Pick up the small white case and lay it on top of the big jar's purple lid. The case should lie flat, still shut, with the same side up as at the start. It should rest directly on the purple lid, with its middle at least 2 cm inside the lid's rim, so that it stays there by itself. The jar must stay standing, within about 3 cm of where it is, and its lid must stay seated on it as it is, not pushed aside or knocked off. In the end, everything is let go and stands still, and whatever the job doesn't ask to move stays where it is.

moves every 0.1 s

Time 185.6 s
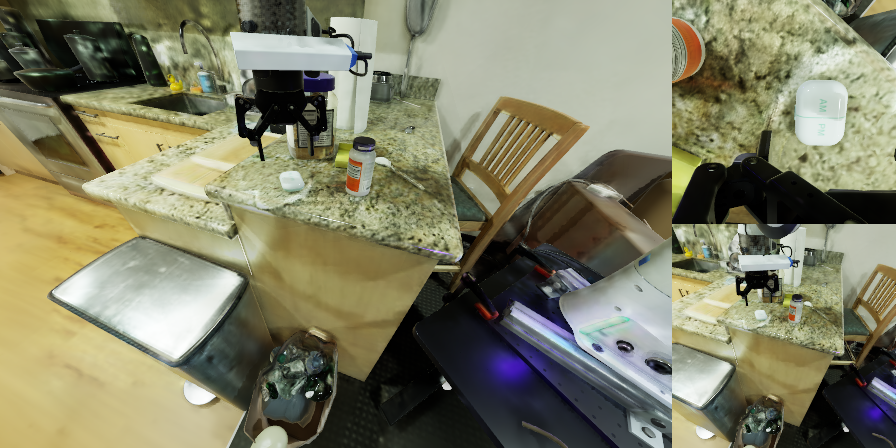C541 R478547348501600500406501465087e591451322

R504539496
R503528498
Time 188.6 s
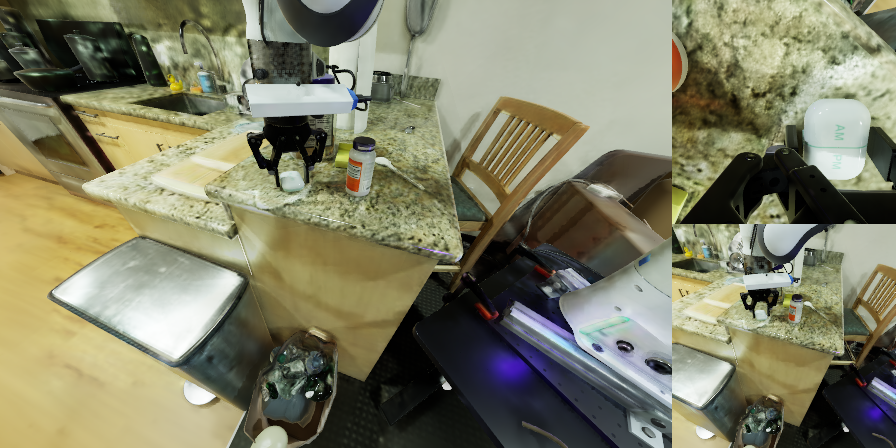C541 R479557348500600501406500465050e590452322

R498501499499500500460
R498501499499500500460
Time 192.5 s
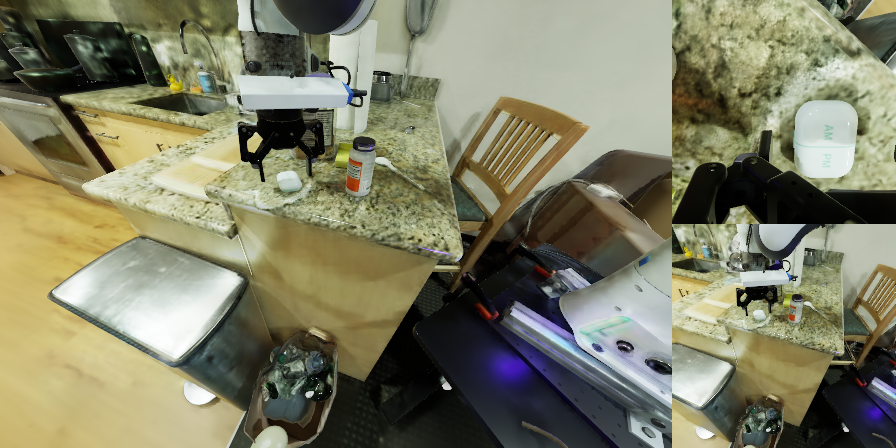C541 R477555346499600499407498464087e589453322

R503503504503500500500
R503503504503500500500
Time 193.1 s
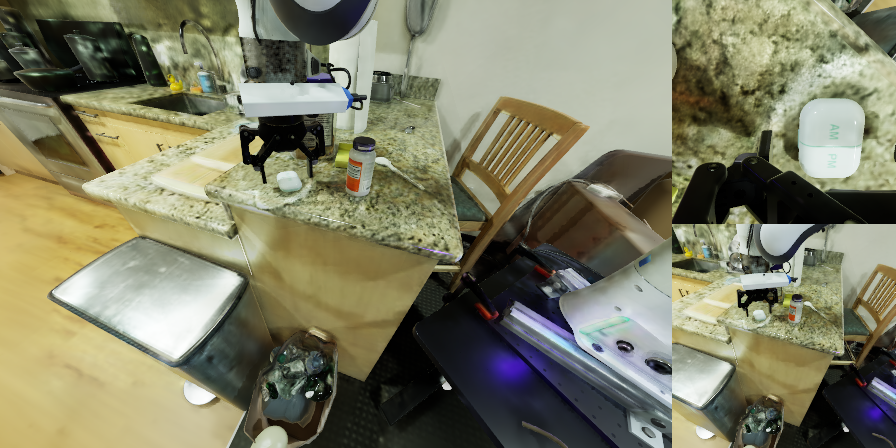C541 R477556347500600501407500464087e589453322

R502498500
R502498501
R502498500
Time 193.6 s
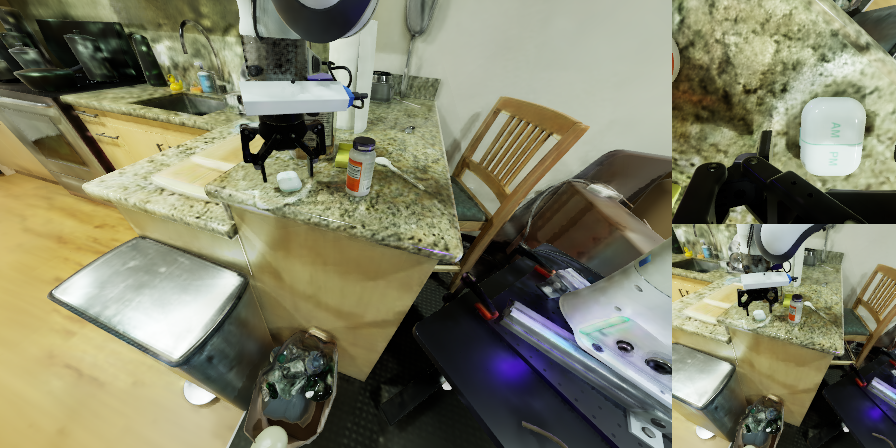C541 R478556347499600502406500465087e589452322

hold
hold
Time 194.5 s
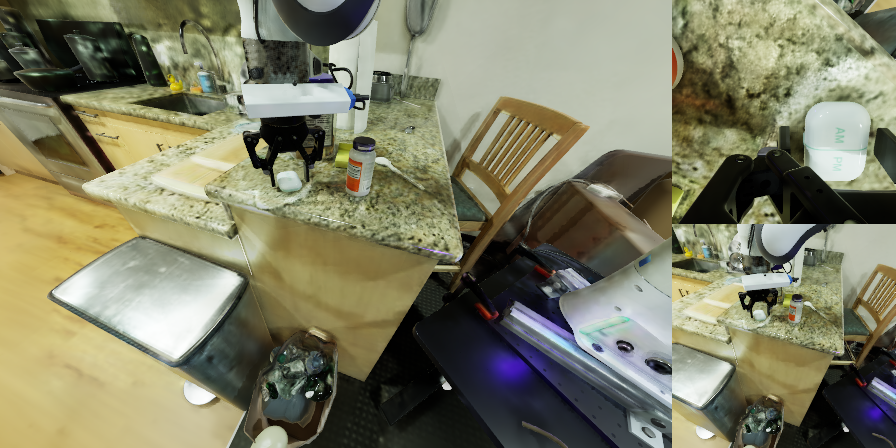C541 R479557347500600502407501464059e589452321

R498503500498499501460
R498503500498499501460
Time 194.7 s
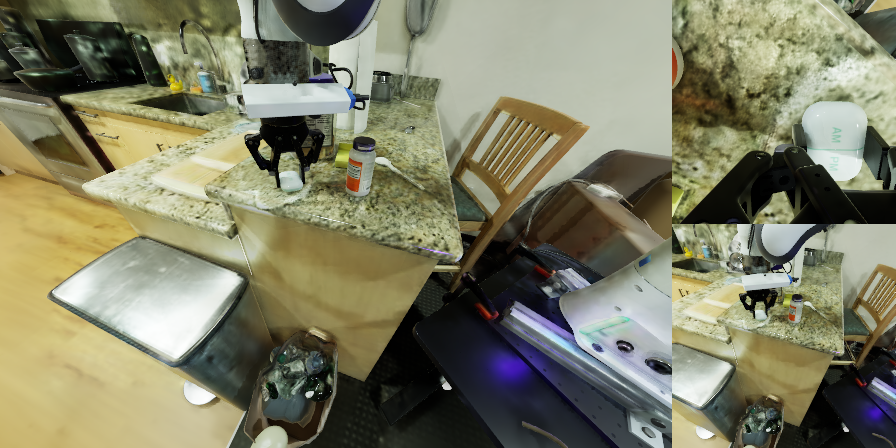C541 R479557347500600502407501465045e589452321

R498503500498499501460
R498503500498499501460
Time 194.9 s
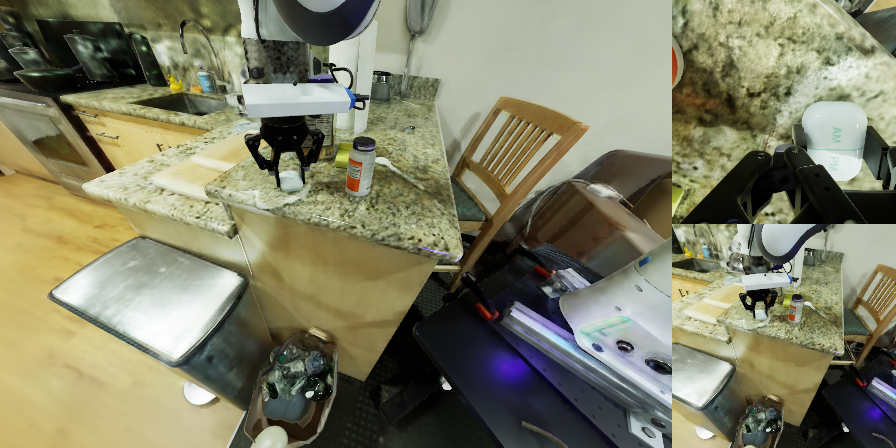C541 R479557347500600502406501465045e589452322

R498503499498499500460
R498503499
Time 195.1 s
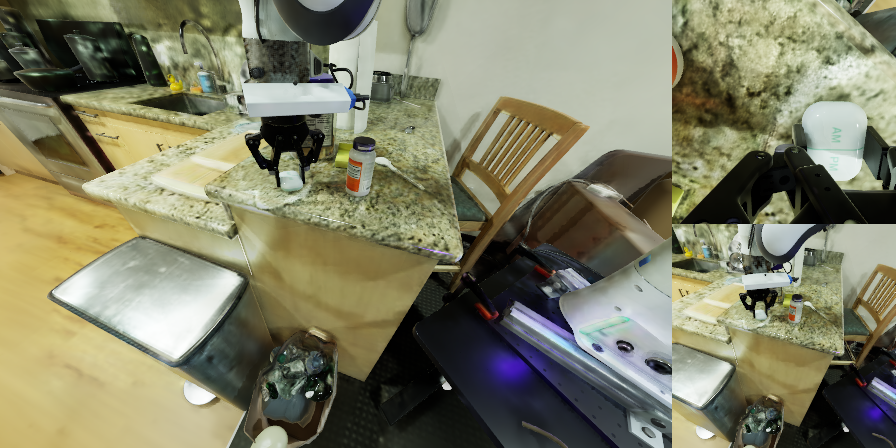C541 R479557347500600501406500465045e589452322

R498503499
R498503499
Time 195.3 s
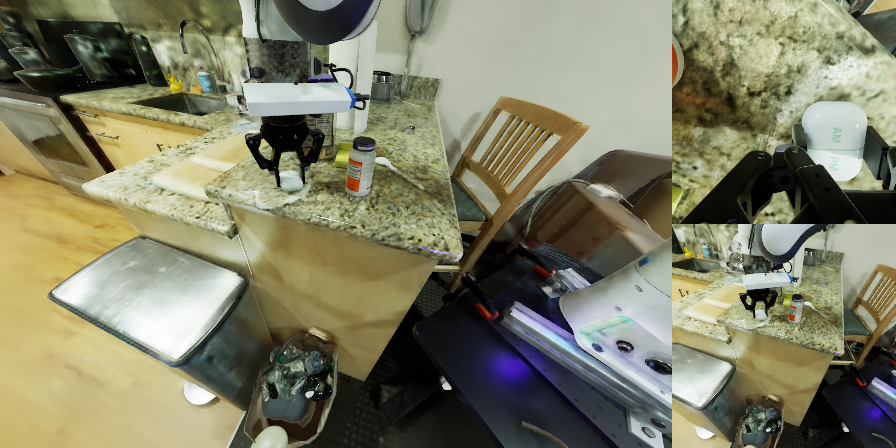C541 R479557347500600501407500464045e589452322

R498503499
R498503499
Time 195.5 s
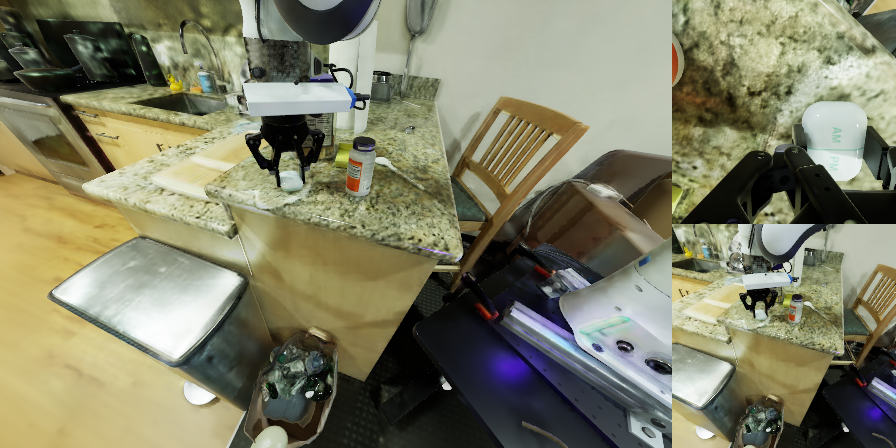C541 R479557347500600501407500464045e589452322

R498503499
R498503499
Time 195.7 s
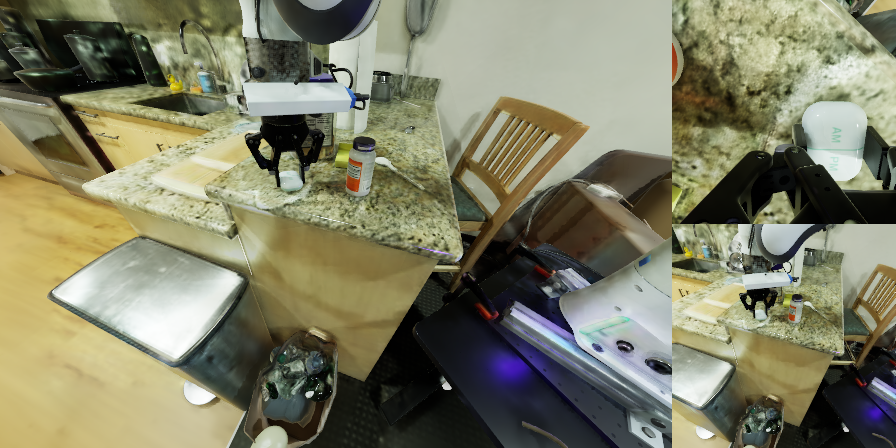C541 R478557347500600501407500464045e589452322

R498503499
R499503499
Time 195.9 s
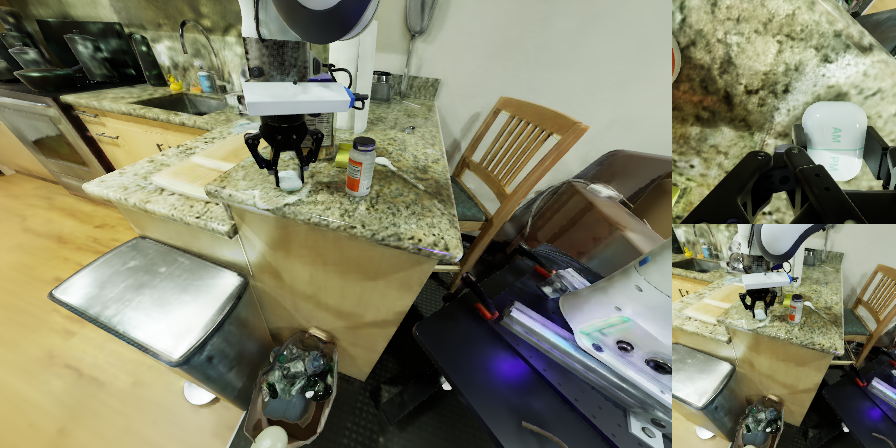C541 R478557347499600500407500464045e589452322

R500503499
R500503498
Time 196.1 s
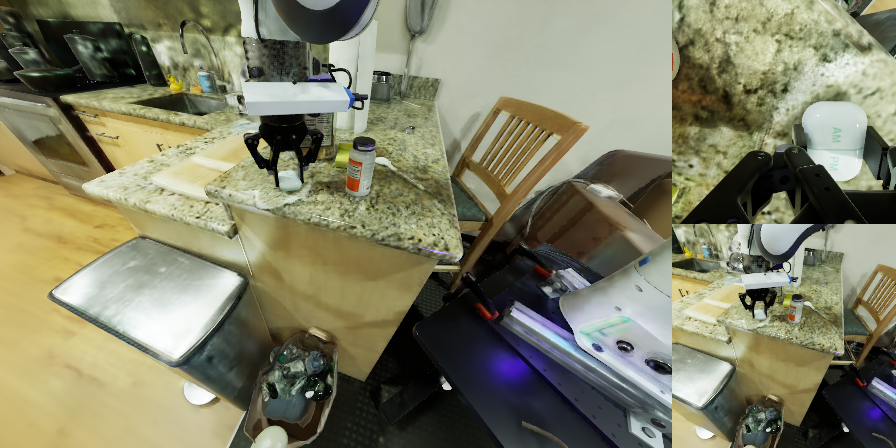C541 R478557348499600500407499464045e589452322

R501503498
R501503498
R501503498
R501503498
R501503498
R501503498
R501490499500500500490
R501477500
R502452502
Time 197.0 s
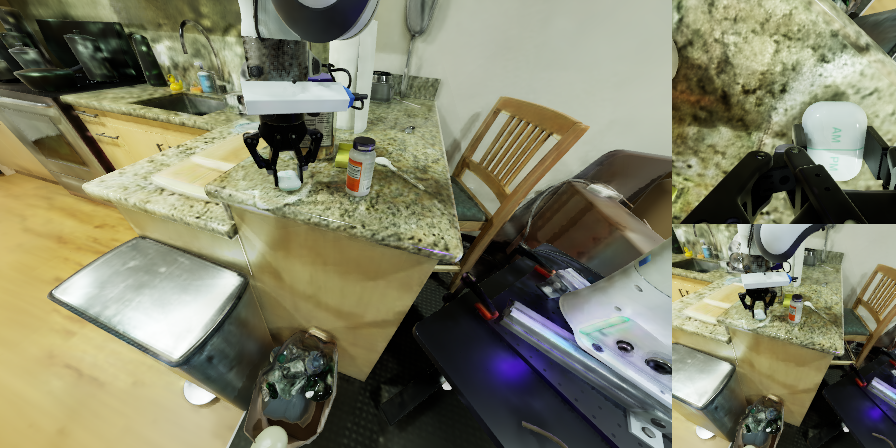C541 R477556347499600500407499464045e589452322

R503428504
R506408509
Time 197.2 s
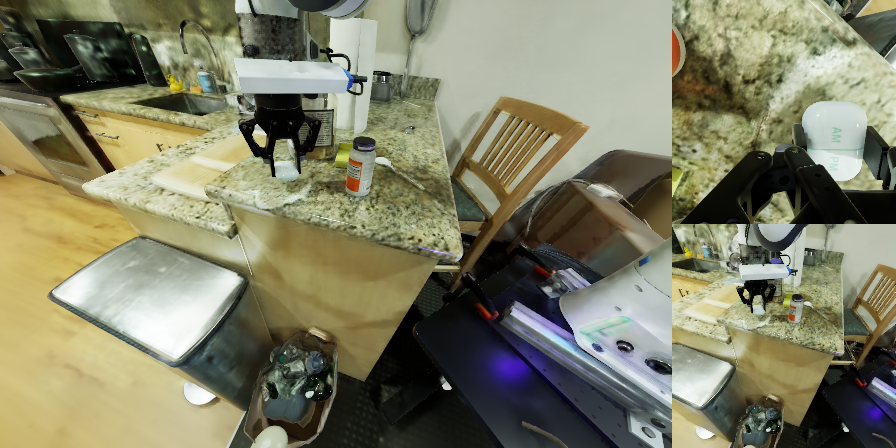C541 R476548348499600499407498464045e590451322

R508399511
R511399517
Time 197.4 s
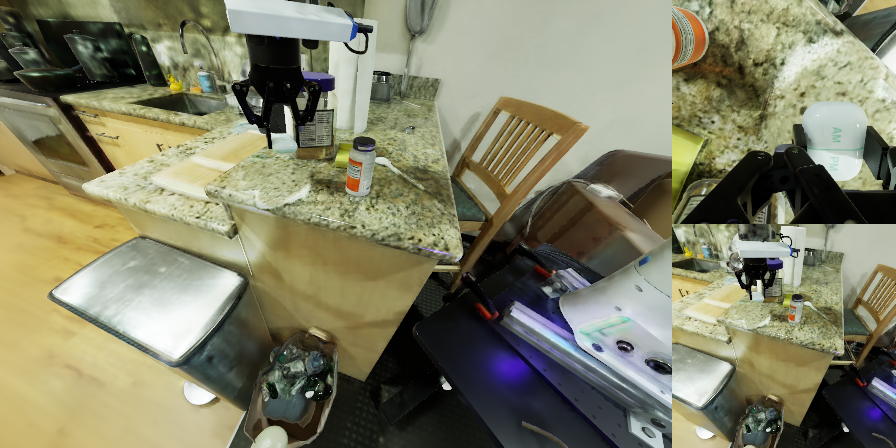C541 R477535350498600499407498464045e592450320

R512404522
R513414534
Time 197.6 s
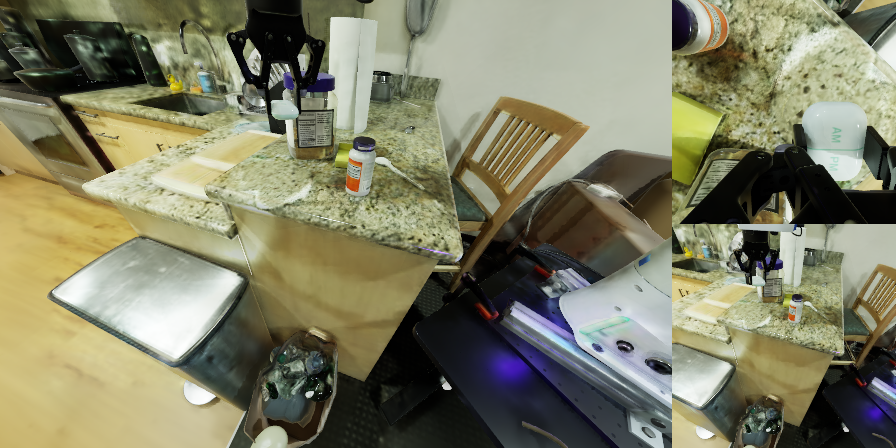C541 R478522354498600500407498463045e594448320

R514422543
R515438557
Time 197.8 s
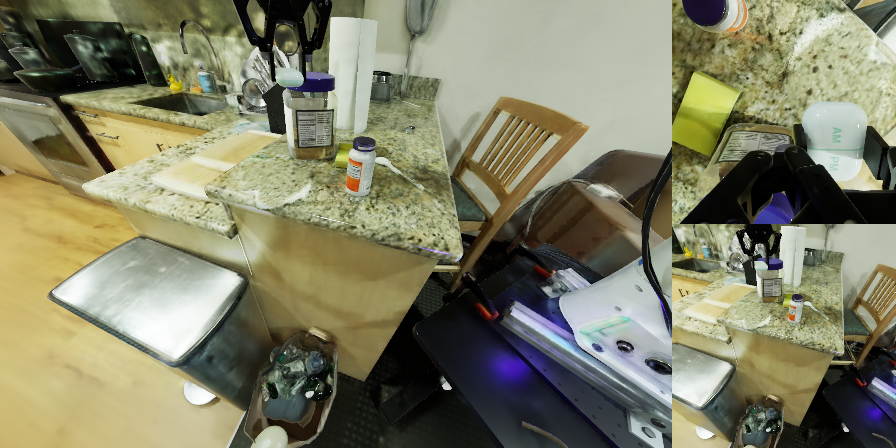C541 R480511360498600500407499463045e594449322

R514452567
R512473570
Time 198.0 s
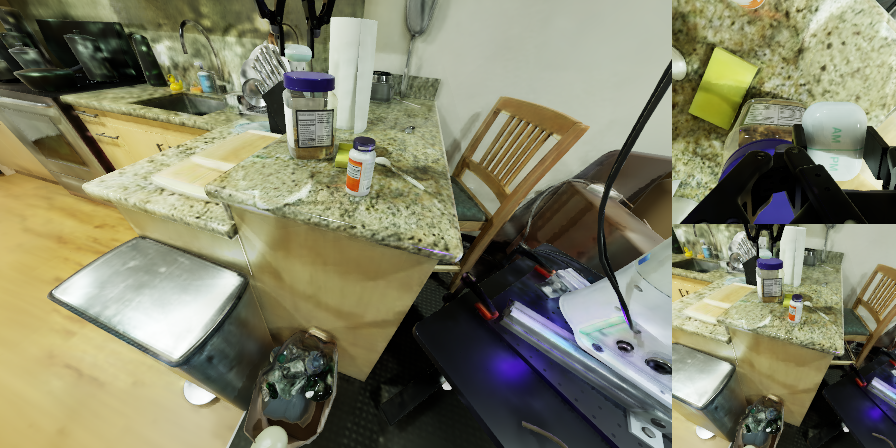C541 R483505371498600500407499463045e593451325

R511488569
R508500557
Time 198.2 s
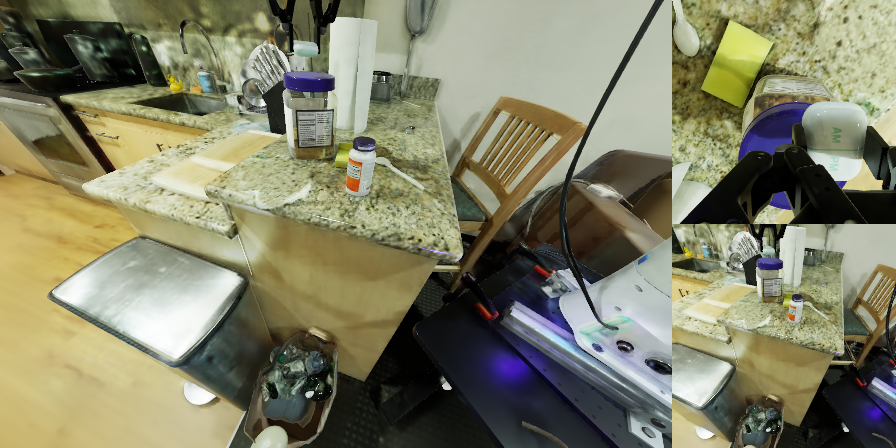C541 R485505381498600499407498464045e591455329

R506505546
R504509526
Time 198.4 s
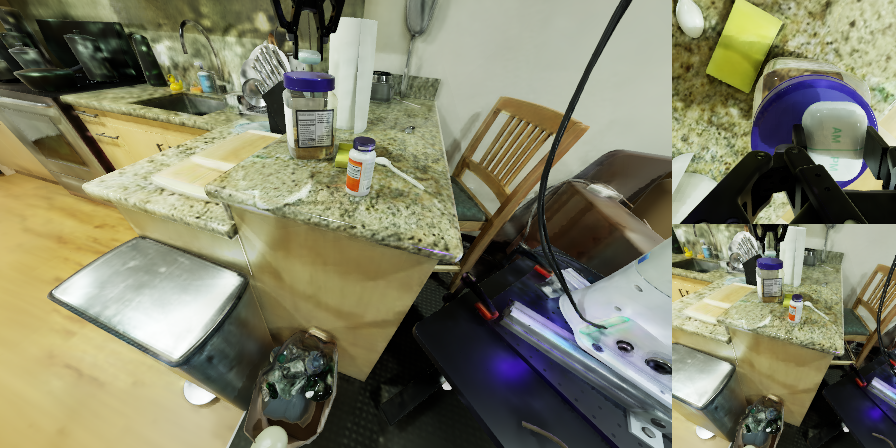C541 R485509388498600498407498464045e589458333

R503510512
R502505504503500499490
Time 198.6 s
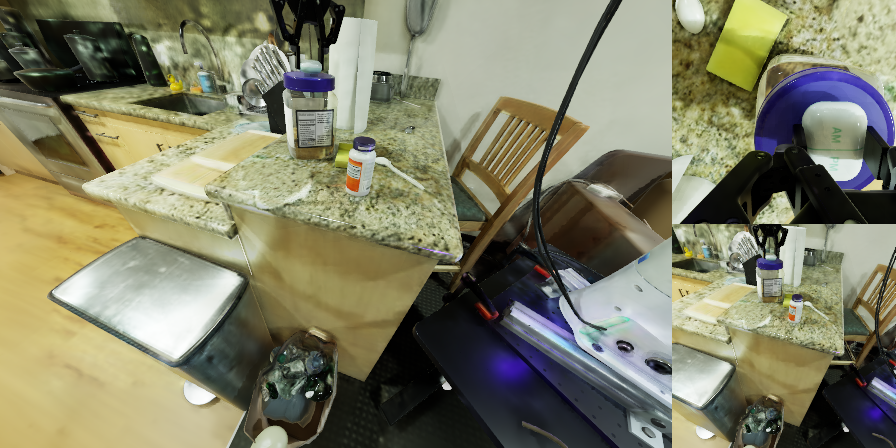C541 R485512390499600497407498463045e588460334

R501501502504500499490
R503497501504500499490
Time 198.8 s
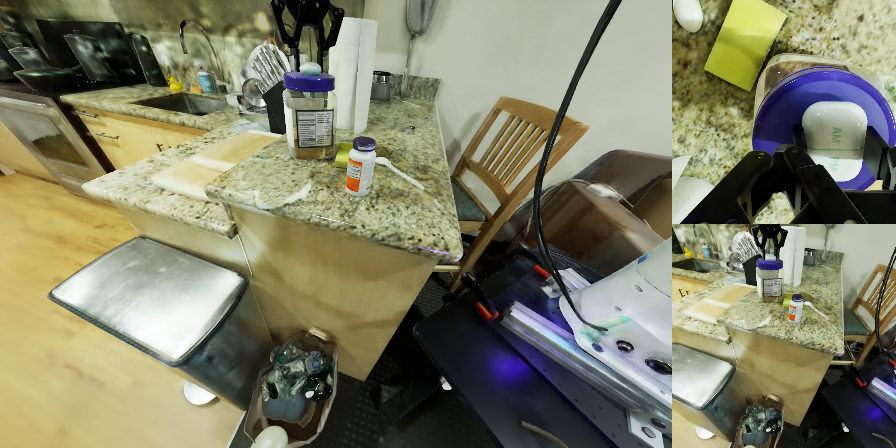C541 R485513390499600497407498463045e588460334

R503497501504501499490
R503497501504501499490
R503497501504501499490
R503497501504501499490
R503497501504501499490
R504497501504501499490
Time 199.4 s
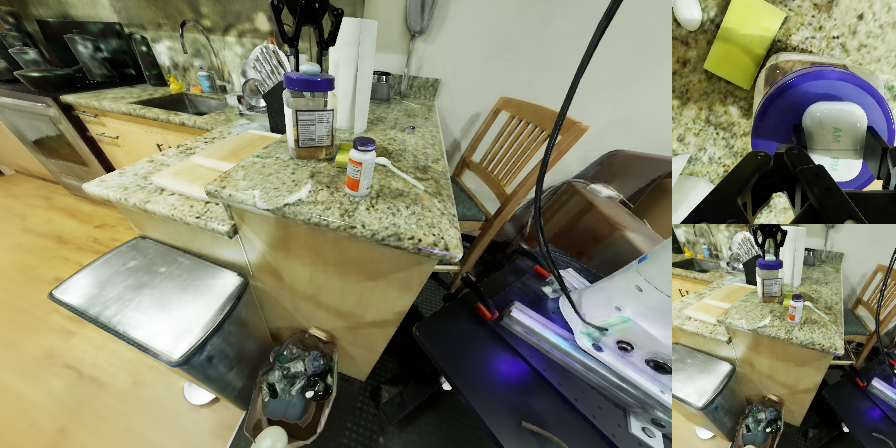C541 R485513390499600498407498463045e588460334

R504497501503501499490
R504496501
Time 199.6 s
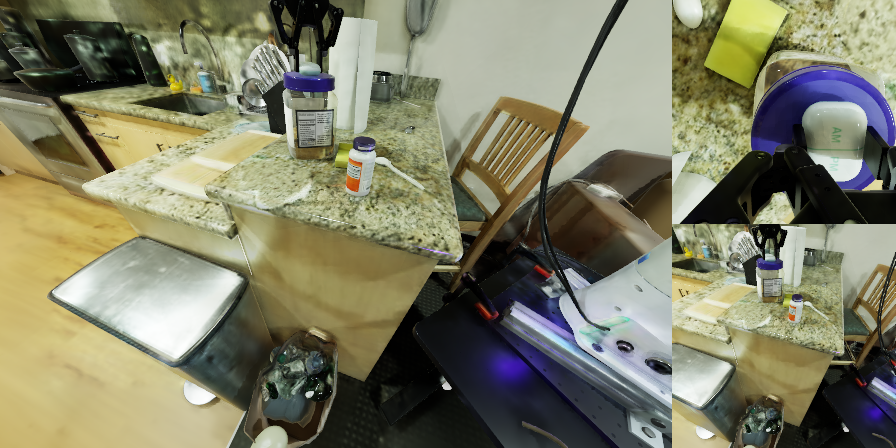C541 R485513390499600499407499463045e588459333

R504496501
R503496501
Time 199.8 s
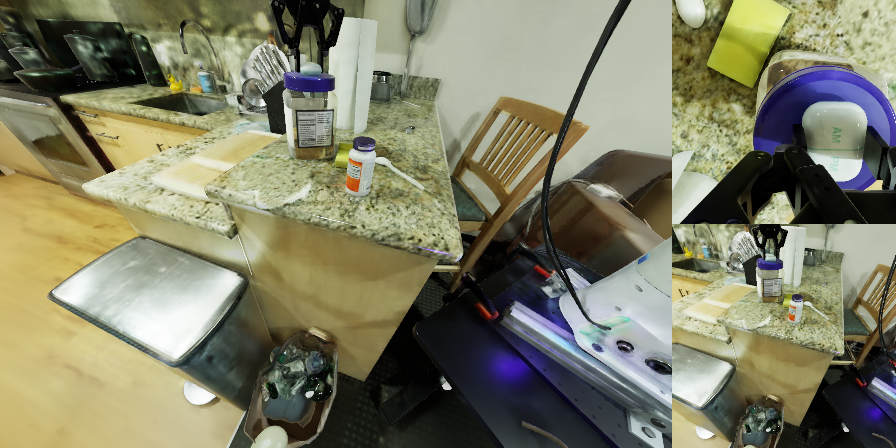C541 R485513390500600500407500463045e589458333

R502496501
R501496500
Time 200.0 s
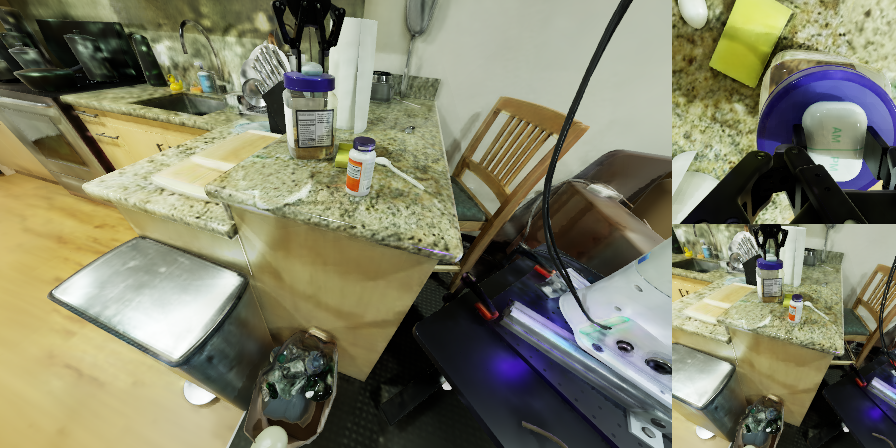C541 R486513390500600500407500463045e589458333

R500496499
R499497499
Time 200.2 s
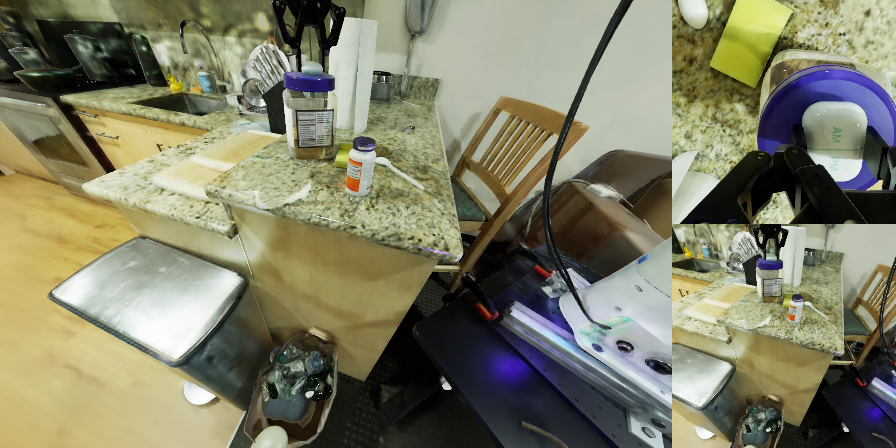C541 R486513390500600500407500464045e589458333

R499497499
R499498499
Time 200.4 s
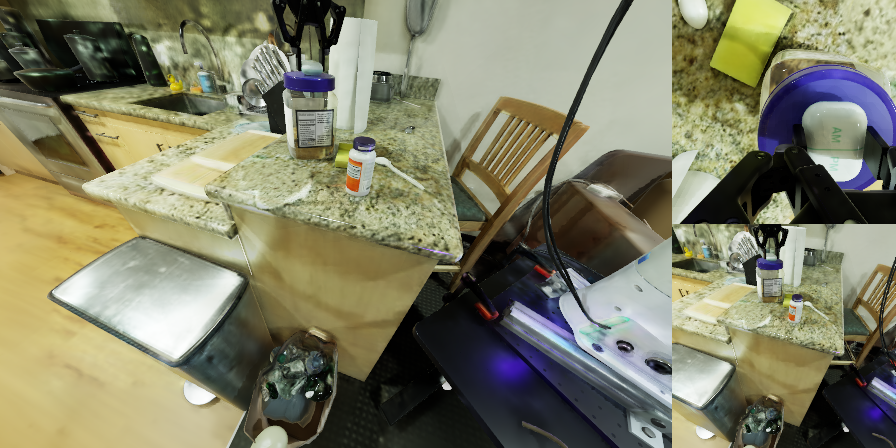C541 R486512390500600500407500464045e589458333

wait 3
R499501499
R500502499
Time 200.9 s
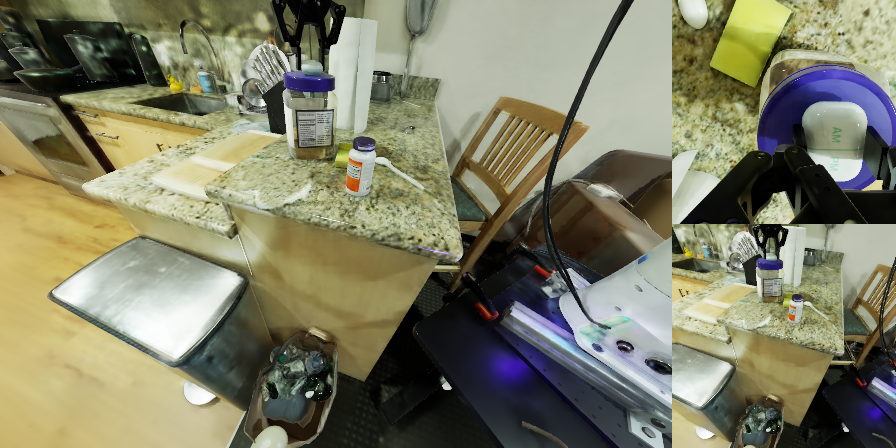C541 R486512390500600500407500464045e589458332

R500502500500500500523
R500502500500500500523
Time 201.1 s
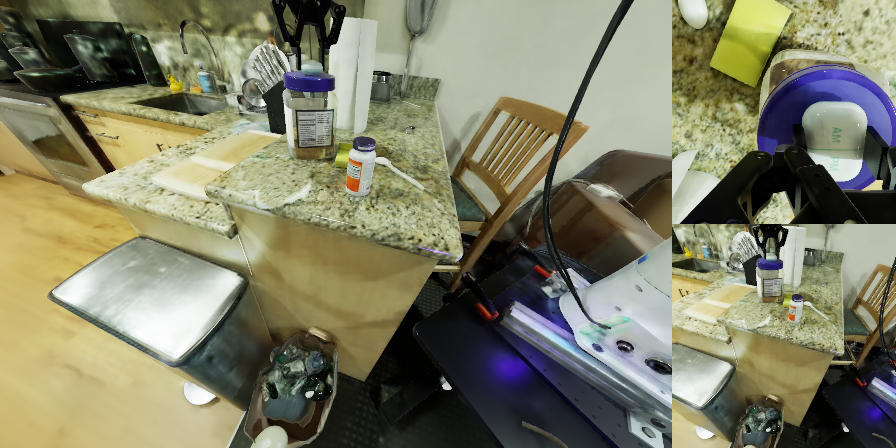C541 R486512390500600500407500464048e589458332

R500502500500500500523
R500502500500500500517
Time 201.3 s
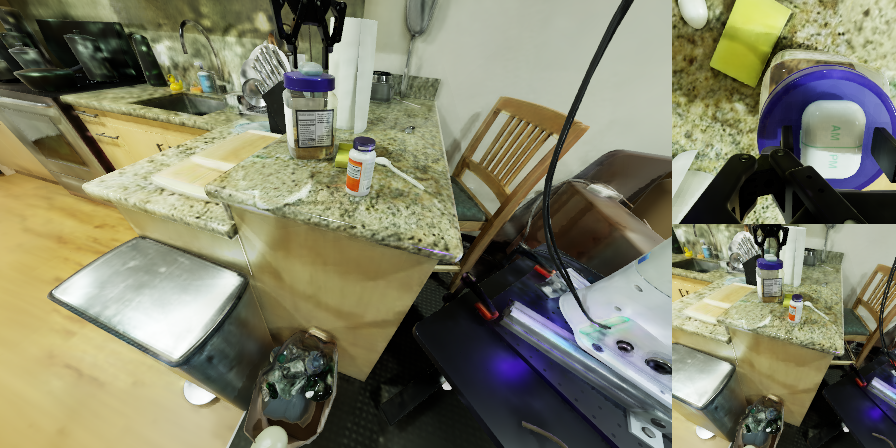C541 R486512390500600500407500464064e589458332

R500502500500500500508
hold
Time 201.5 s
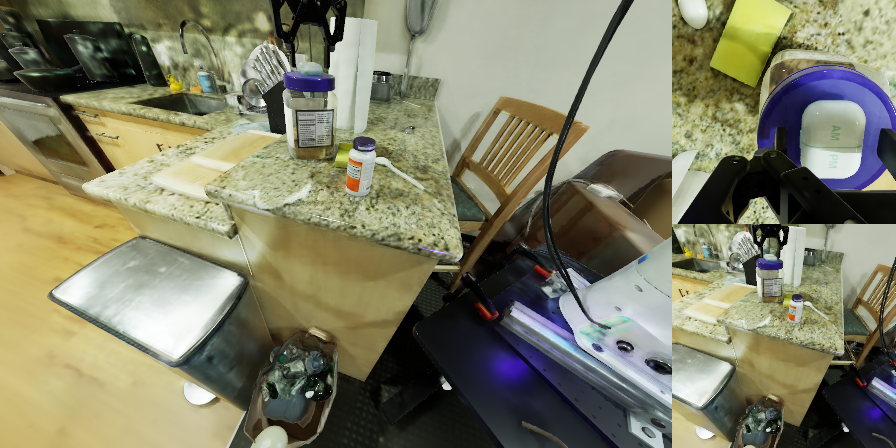C541 R486512390500600500407500464068e589458332

hold
hold
hold
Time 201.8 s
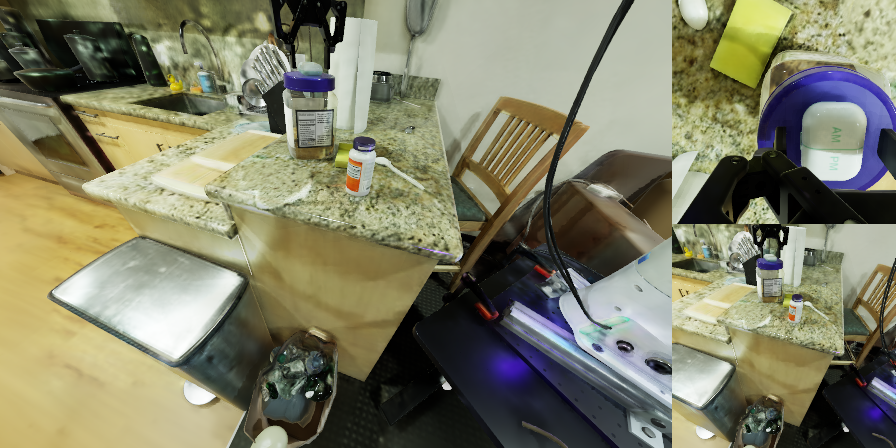C541 R486513390500600500407500464068e589458332

hold
hold
hold
